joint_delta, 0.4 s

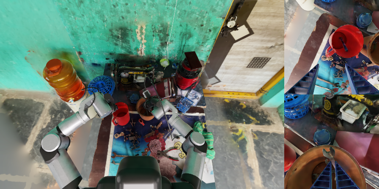R joints -74 -38 54 -68 -58 48 -78, 634 -73 172, 64 34 -69, 54 -84 8, 9. L joints -99 62 -69 -89 89 88 13, 484 172 293, 31 3 -95, 39 -91 10, 59. Camera 33 -45 1310, 50 1 -87, -1 -100 -1

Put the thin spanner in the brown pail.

R536537518558517441479491 L500500500500500500500501
